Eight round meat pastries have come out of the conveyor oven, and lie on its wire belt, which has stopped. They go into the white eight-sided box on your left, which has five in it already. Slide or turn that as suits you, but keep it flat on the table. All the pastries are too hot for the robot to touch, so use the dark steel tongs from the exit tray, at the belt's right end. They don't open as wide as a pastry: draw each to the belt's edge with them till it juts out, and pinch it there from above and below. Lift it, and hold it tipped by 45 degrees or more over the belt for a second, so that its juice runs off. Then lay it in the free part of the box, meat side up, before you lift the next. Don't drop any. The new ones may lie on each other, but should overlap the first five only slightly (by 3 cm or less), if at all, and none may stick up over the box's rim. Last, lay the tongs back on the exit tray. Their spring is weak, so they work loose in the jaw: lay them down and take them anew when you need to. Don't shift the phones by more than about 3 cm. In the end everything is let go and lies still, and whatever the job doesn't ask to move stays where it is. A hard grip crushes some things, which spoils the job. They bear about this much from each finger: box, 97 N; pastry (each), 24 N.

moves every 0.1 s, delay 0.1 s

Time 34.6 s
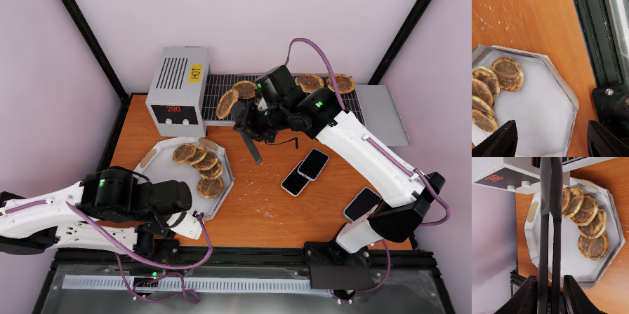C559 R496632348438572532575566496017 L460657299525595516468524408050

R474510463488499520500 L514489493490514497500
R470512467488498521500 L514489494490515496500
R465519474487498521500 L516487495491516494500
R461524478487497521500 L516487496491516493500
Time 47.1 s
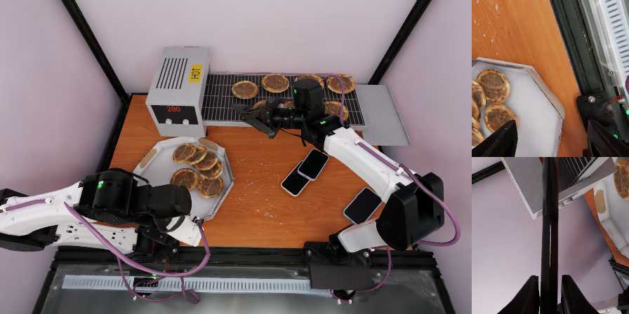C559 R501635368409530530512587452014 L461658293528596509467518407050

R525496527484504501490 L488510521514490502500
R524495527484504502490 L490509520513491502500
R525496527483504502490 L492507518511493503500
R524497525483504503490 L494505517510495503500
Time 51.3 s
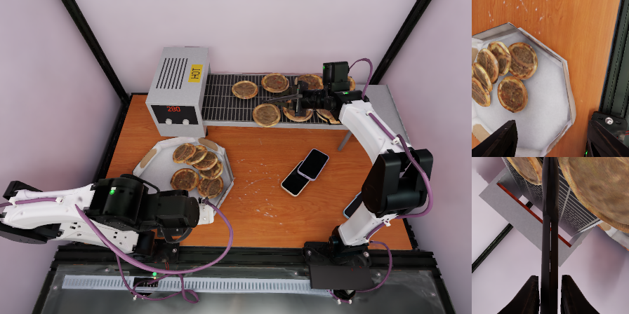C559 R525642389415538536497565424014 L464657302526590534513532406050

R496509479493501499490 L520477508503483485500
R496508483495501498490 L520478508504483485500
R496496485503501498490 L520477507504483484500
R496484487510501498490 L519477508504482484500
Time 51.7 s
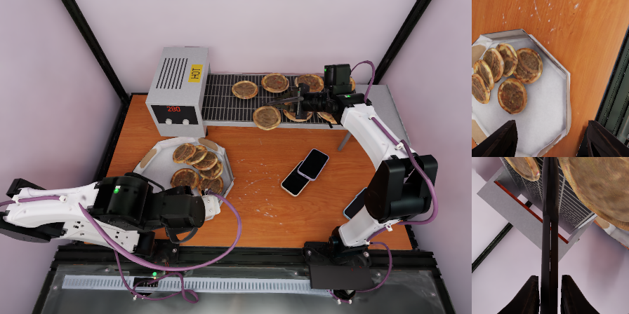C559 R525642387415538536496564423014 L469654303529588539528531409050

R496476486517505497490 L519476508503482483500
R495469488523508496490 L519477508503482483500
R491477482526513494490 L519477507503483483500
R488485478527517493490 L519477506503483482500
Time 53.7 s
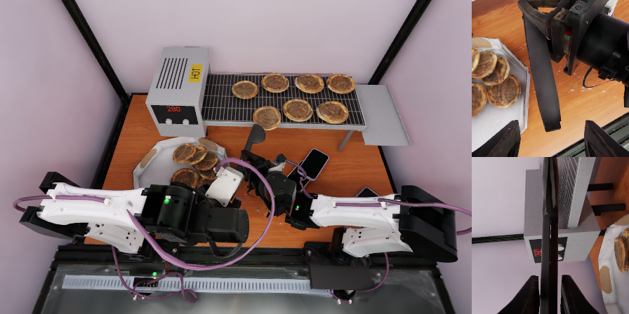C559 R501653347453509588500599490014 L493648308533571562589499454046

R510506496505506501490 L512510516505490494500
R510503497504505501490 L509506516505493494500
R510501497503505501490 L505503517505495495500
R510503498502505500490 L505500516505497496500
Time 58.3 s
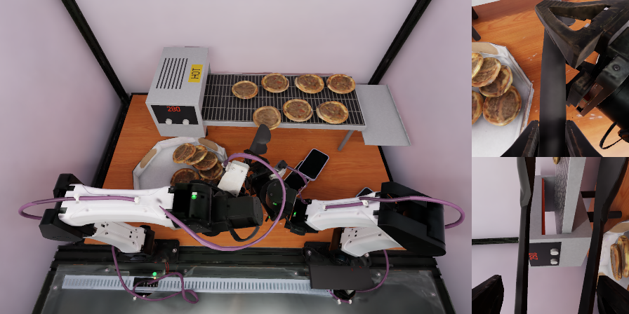C559 R503658347456505589500600494065 L498655319527566570594498466018

R509502520501502502495 L514511514497502498500
R506503514501501501490 L512513508497502499500
R505503511501501500490 L510515505497503500500
R505500510501501501490 L509514504497502500500
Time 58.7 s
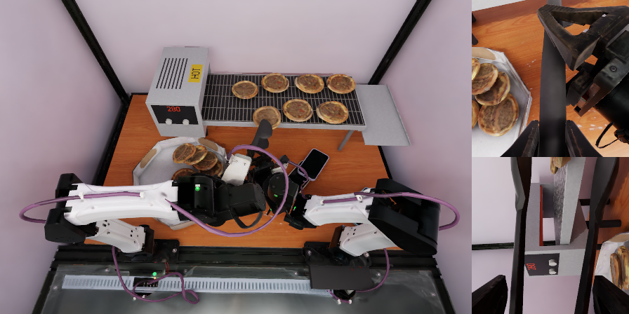C559 R505660352457506590500600494057 L500656324527565571594497466018

R505498510501501501490 L508515504497502500500
R504498509501501501493 L507514504497502500500
R505498510 L507512505497502500500
R506497511 L506509506497501500500
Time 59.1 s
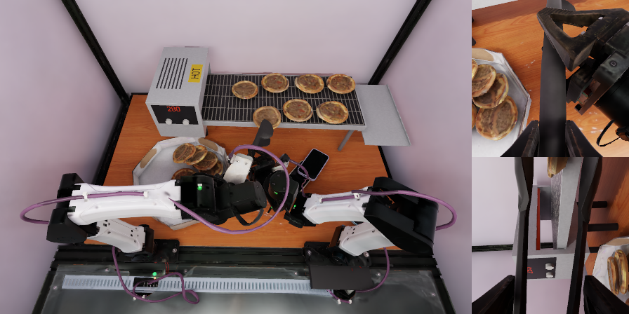C559 R506661354457506590501600493046 L500658325527565571594497466018

R506495510 L506508505497501500500
R505495507 L505508502497501500500
R504495505502502502500 L505507500497501500500
R503495504502502502500 L504507499497501500500
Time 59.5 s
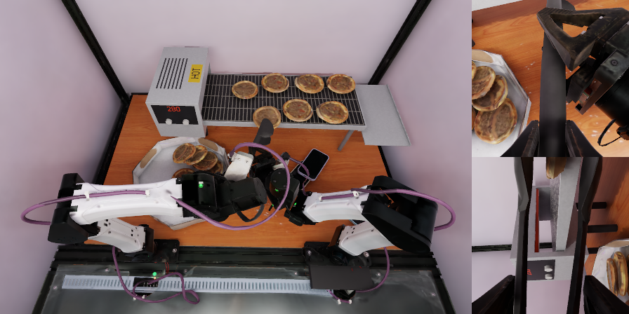C559 R506661356456507590501600493046 L501659327527565571594497466018

R504495504502502502500 L504507499497501500500
R504494504 L504507499497501500500
R504494503 L504507499497501500500
R503494503 L504506499497501501500
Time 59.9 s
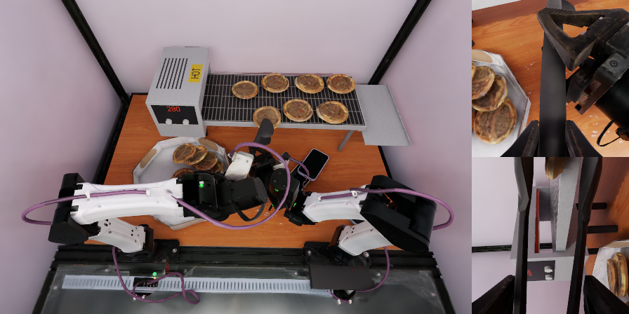C559 R507662356457506590500600493046 L501659327527565570594497466018

R501494502 L502506498497501501500
R501494501 L501504497
R500494501 L500501498
R500496500 L500500498
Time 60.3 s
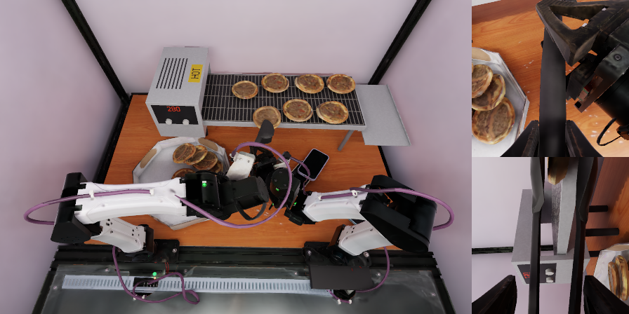C559 R507661357458506590500600494046 L502660327527567570594497466018

R499497500
R499497500
R499498500
hold
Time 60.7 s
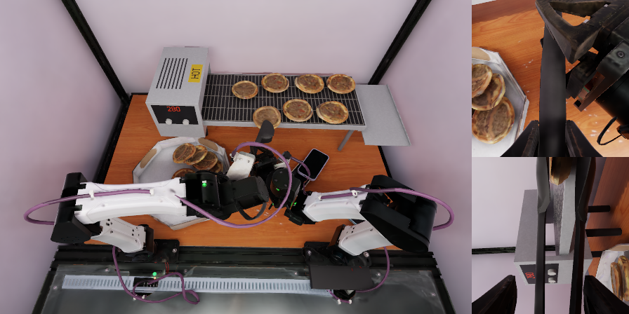C559 R508660357458505591499600494046 L502661327527567569594497466018

hold
R499499500500500500495
R499499500500500500495
R499499500500500500490
R499499500500500500490
R499499500500500500490
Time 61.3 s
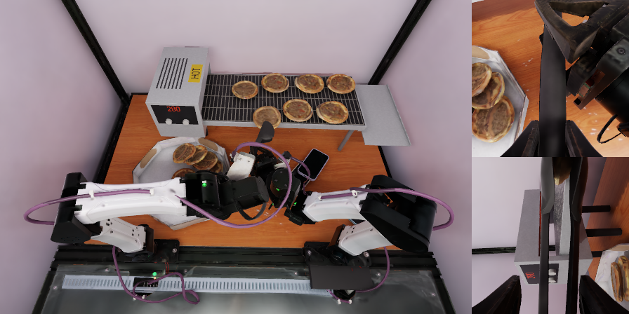C559 R508660357458505591499600495037 L502661327527568569594497466018

R499499500500500500490 L500498501
R500499500500500500490 L500498501
R500499500500500500490 L500498501
R500499500500500500490 L500498501
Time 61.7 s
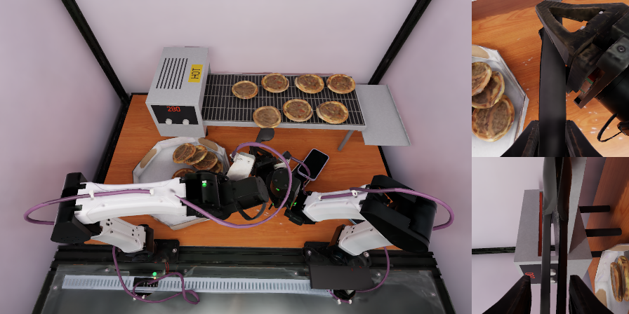C559 R508661357458505591500600494024 L502661327527568568594497466018

R500498500500500501490 L500498501
R500496500501500501492
R500496500501500501493
R500497500500500501495
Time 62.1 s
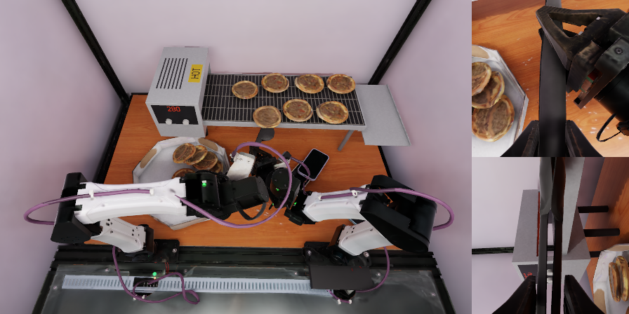C559 R508661357458505591500600494018 L502661327527568568594497466018

R500497500500500501505
R500497500 L497497497501500500514
R499498500 L494494494501499501506
R500494501499499497500 L489483487501504503524
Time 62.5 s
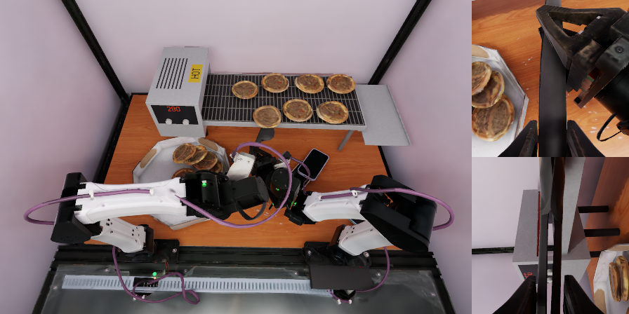C559 R508661357458505591500600494018 L501661326527568568594497465024

R501492502497498494500 L486469481502508503516
R501493502496497493500 L487467484503508501513
R502486504495495490500 L482458481503514502506
R503485506494493485500 L477456479504519504506
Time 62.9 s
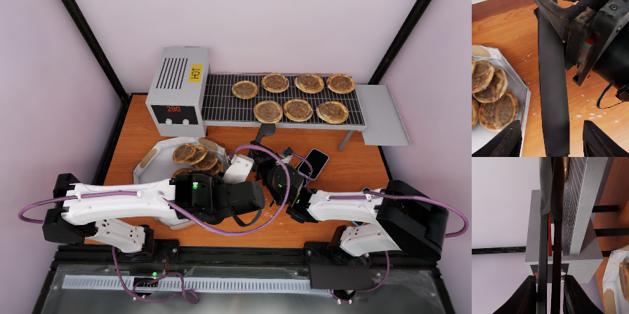C559 R508654357457504590498600495018 L499655321530569566591499459044

R500489505493490481500 L476465478504523508505
R497494503493488478500 L475475480504524510500
R492508500491486474500 L474494485504524514500
R490520500489484471500 L474507486503525517500
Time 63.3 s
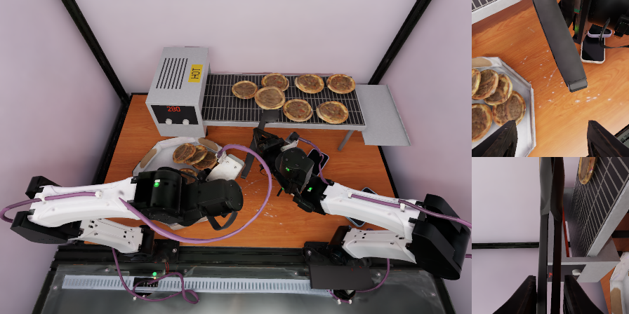C559 R509642359453507588505600495018 L492645315540570559581503442050

R491521500488483470500 L474514486503526519500
R492516499489483471500 L472520486503526520500
R493511499490483472500 L472522486503526520500
R492510499491482473500 L472522487503526520500
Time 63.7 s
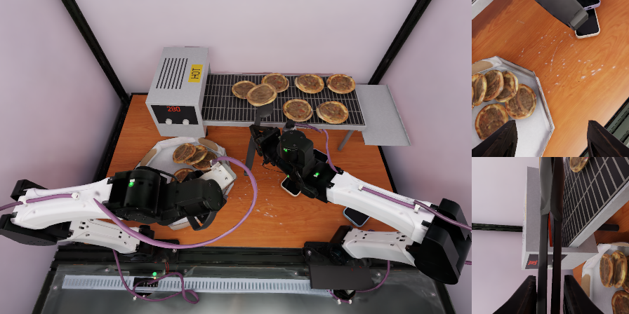C559 R507641360445524580527596490017 L484646311543575550564514424050

R492514500490483472500 L472521487503526520500
R493518501489483471500 L472521487503526519500
R493518501488483471500 L472522487503526520500
R495515501488483472500 L471523488503526520500
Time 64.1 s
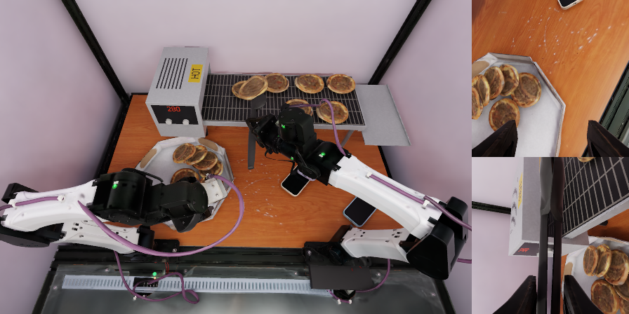C559 R504636362441539571547588491017 L476650306542581541541523412050

R496513501489483472500 L472522488503526520500
R497512500489483472500 L471523488503526520500
R497512500488483472500 L471523488502526520500
R499513500488484473500 L472522488502525519500
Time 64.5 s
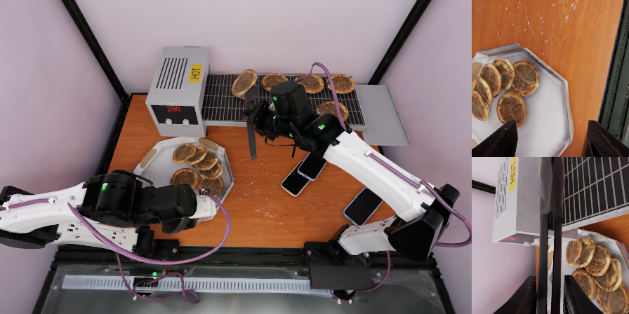C559 R501632364441554560565576495017 L468654303537587532514529405050

R502518498489488478500 L479518491502519515500
R503519497489489480500 L481517493502517513500
R503518497489490481500 L483516494502515512500
R501513501491491483500 L483515494502514512500
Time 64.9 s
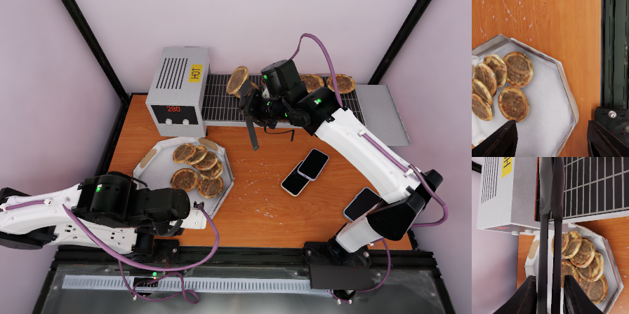C559 R500629366445566551577564499017 L462657301531591527494530405050

R502514500492493487500 L487512495501511509500
R504518498493495489500 L491511497501508507500
R504517498493497491500 L493510498501506506500
R501514502494497493500 L494510499501505505500
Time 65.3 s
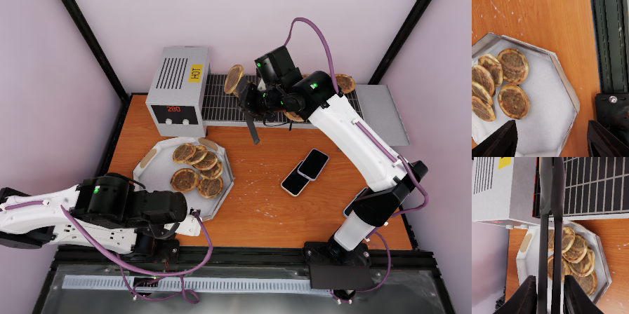C559 R499628366448571547582558503017 L458659300528593525483530406050

R499511504495498494500 L494510499501504505500
R498511505496498494500 L494510499501504504500
R500513503495498495500 L495509499501503504500
R501514502495498495500 L496508499501503503500
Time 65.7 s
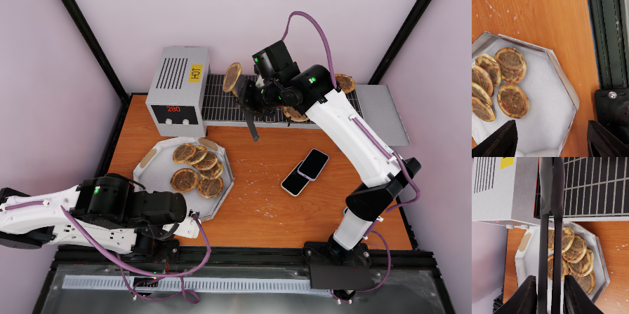C559 R498626368448572546582556504017 L457659299527593524480530407050

R502516501495499495500 L497507500501502503500
R502516501495499495500 L497507500501502503500
R502516501495499496500 L498507500501502503500
R501516501495499496500 L498506500501501503500
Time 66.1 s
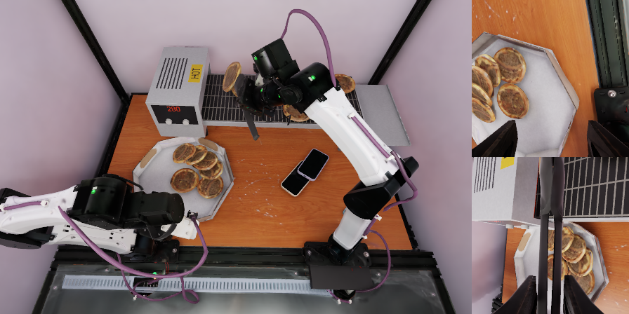C559 R498626368449573545583556504017 L457660299527593524478530407050

R501514501496499497500 L499504501
R501510500497500497500
R501504499
hold
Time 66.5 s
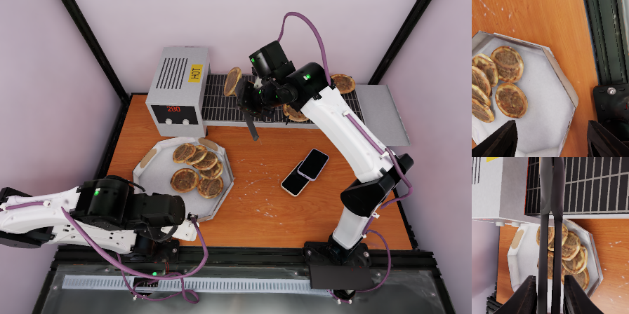C559 R498630368451576542585553502017 L456661299525594524476530407050

hold
R499498500
R499498500
R499498500
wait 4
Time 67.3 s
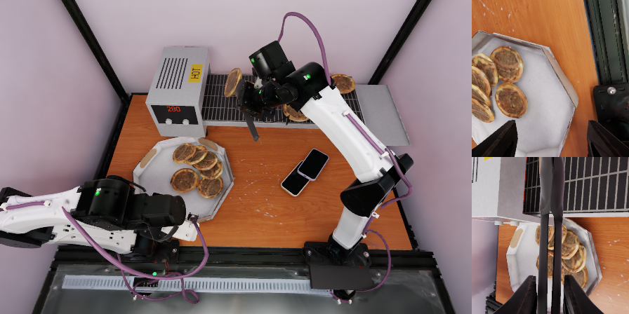C559 R498630368452577542585552502017 L456661299525594524476530407050

hold
R493491495503497505500 L502498499499502499500
R487483491505495510500 L503497497497503500500
R480475481507492515500 L505495497495504499500
R476468472509489519500 L507492497493503498500
R472466462508486521500 L509488497493503497500
